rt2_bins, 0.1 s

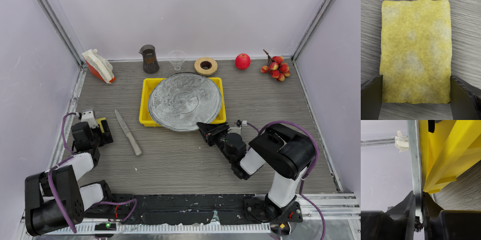R 305 -42 84, 86 48 -18, -15 -11 -98, 9. L 273 395 25, 77 25 -58, 32 -95 1, 66. Camera -115 2 853, 50 5 -87, 5 -100 -3

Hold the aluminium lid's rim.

0 128 128 128 128 128 128 255 128 128 129 127 129 128 1
